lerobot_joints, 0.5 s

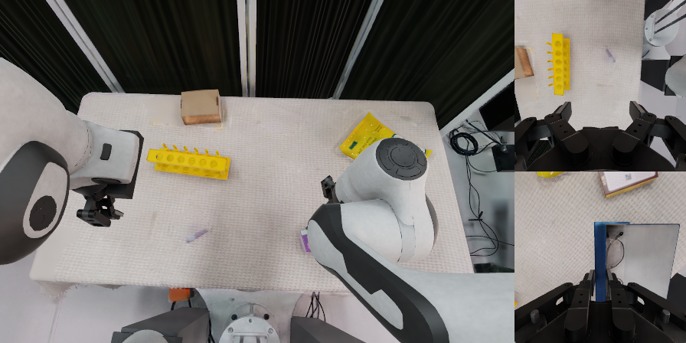R joints 15 -12 -5 -159 -2 148 14, 384 -177 135, 3 1 -100, -74 -68 -3, 16. L joints 0 -42 1 -153 1 113 44, 338 258 311, 4 -1 -100, -100 -3 -4, 85. Camera 197 12 834, 35 1 -94, 8 -100 2
{"right_j1.pos": 15.2, "right_j2.pos": -12.2, "right_j3.pos": -5.0, "right_j4.pos": -158.6, "right_j5.pos": -1.8, "right_j6.pos": 147.8, "right_j7.pos": 14.4, "right_grip.pos": 19, "left_j1.pos": -0.1, "left_j2.pos": -41.6, "left_j3.pos": 1.1, "left_j4.pos": -152.8, "left_j5.pos": 0.5, "left_j6.pos": 113.4, "left_j7.pos": 44.4, "left_grip.pos": 100}

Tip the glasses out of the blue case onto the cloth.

{"right_j1.pos": 18.7, "right_j2.pos": -3.3, "right_j3.pos": 1.4, "right_j4.pos": -149.6, "right_j5.pos": 0.5, "right_j6.pos": 146.2, "right_j7.pos": 33.2, "right_grip.pos": 0, "left_j1.pos": -0.1, "left_j2.pos": -41.6, "left_j3.pos": 1.1, "left_j4.pos": -152.8, "left_j5.pos": 0.5, "left_j6.pos": 113.4, "left_j7.pos": 44.4, "left_grip.pos": 100}
